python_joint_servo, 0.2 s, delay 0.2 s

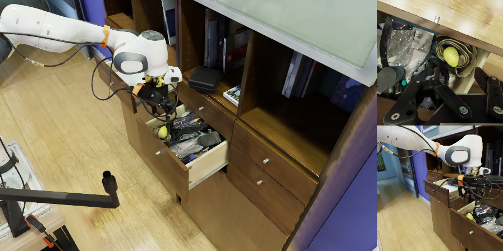R joints -10 19 -21 -96 8 116 -50, 575 -311 283, 3 0 -100, -29 96 -1, 63. Camera 102 -1038 1056, 47 55 -69, 76 -64 0
arm.servo_j([-0.180, 0.329, -0.364, -1.683, 0.138, 2.026, -0.864])
arm.gripper.move(0.063)

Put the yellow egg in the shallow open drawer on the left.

arm.servo_j([-0.196, 0.404, -0.341, -1.778, 0.172, 2.194, -0.887])
